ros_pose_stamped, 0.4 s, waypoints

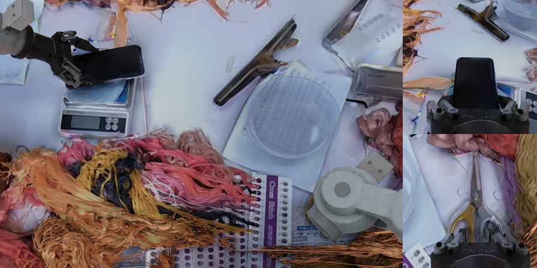R 400 -215 14, 24 -20 -95, -63 -77 1, 33. L 625 326 72, 24 -63 -74, -94 -35 -1, 82. Camera 116 27 942, 40 6 -91, 14 -99 0
right_pose: {position: {x: 0.4002, y: -0.2152, z: 0.0140}, orientation: {x: 0.930, y: -0.331, z: 0.147, w: 0.057}}
right_gripper: {position: 0.0328}
left_pose: {position: {x: 0.6245, y: 0.3262, z: 0.0723}, orientation: {x: 0.766, y: -0.532, z: 0.297, w: 0.202}}
left_gripper: {position: 0.0823}

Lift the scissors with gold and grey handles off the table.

right_pose: {position: {x: 0.3838, y: -0.1997, z: 0.0344}, orientation: {x: 0.935, y: -0.330, z: 0.121, w: 0.043}}
right_gripper: {position: 0.0000}
left_pose: {position: {x: 0.6123, y: 0.2726, z: 0.0993}, orientation: {x: 0.768, y: -0.536, z: 0.286, w: 0.202}}
left_gripper: {position: 0.0419}
